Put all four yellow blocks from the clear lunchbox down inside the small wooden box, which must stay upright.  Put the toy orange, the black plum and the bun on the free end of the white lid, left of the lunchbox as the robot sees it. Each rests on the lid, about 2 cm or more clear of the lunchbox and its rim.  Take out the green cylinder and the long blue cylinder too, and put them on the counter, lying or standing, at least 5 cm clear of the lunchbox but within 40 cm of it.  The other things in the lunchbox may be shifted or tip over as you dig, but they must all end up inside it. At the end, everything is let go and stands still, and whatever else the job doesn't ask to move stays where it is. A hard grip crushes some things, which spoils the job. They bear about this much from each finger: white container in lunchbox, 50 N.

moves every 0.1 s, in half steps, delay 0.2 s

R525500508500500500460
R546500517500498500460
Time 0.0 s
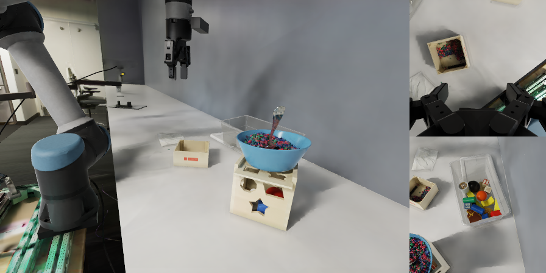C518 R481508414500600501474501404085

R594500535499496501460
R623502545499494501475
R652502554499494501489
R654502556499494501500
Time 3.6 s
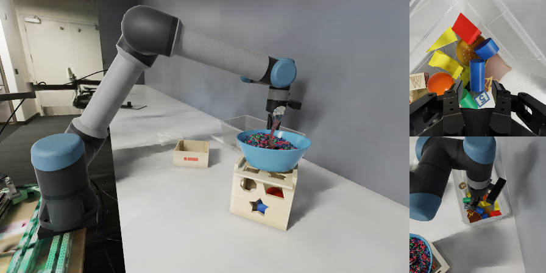C518 R571564446497600499486498401043

R499544499
R500532500
R500530500
R500522500
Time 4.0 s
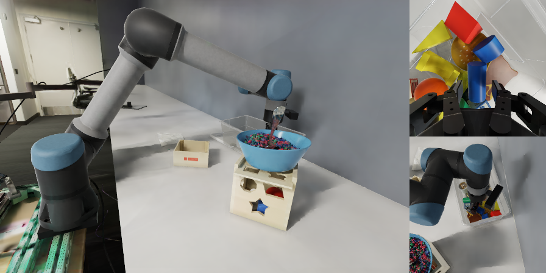C518 R570575446497600498486498401043

R500514500
R501504501500500500460
R501500501500500500460
R501498501500500500460
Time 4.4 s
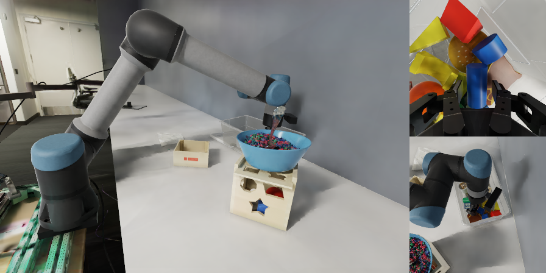C518 R570579446497600498486498401042

R501498501500500500473
R501498501500500500473
R501500501500500500473
R501482501
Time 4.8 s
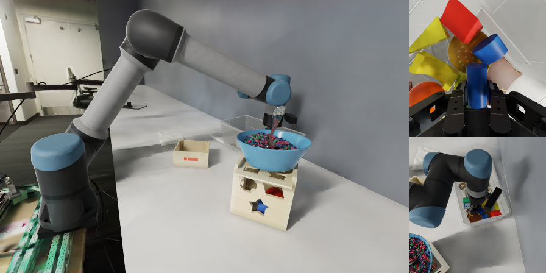C518 R570578446497600498486498401027

R501462501
R501430501
R503408503
R503414503
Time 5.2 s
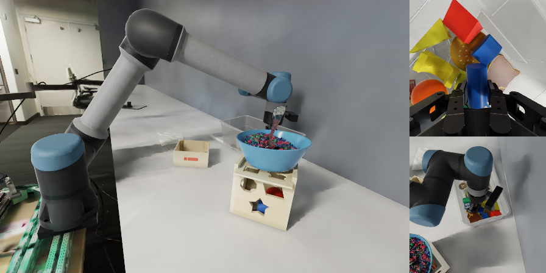C518 R570575446497600498486498401027

R503432503
R501462501
R501476501
R501490501
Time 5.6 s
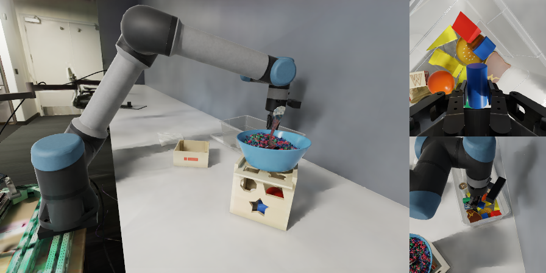C518 R571564447496600498486498401027

R501490501
R501490501
R500494500
hold
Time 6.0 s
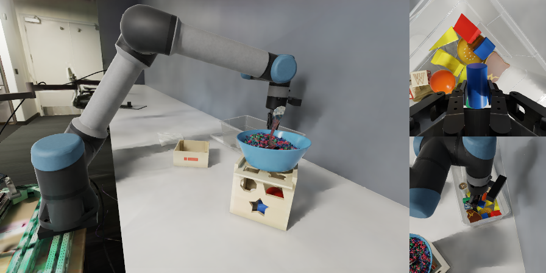C518 R571562447497600498486498401027

hold
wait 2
R496474499
R493450496
R459432480500494500490
